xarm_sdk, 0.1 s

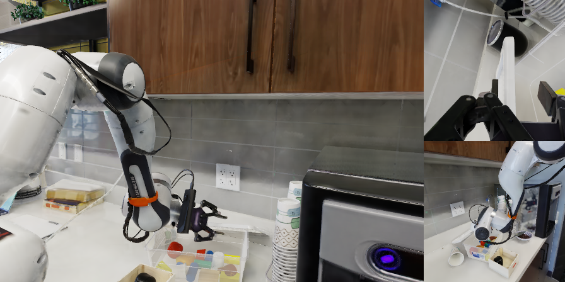R 676 5 154, 70 -65 -28, -50 -18 -85, 49. Camera -70 -408 545, 84 53 -11, 53 -85 3
arm.set_servo_cartesian([676.3, 4.7, 154.5, -108.5, -26.9, -124.2])
arm.set_gripper_position(467)

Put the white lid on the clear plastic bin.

arm.set_servo_cartesian([681.1, 5.3, 157.7, -107.1, -26.6, -124.6])
arm.set_gripper_position(471)
